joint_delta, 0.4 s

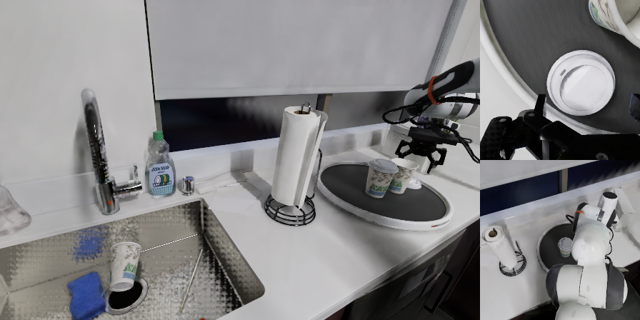R joints -17 46 -21 -75 17 118 19, 629 -391 82, 0 1 -100, 86 51 0, 83. Camera 125 554 450, 85 -35 -40, -37 -93 5

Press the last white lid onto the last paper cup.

R499530505500508530498501
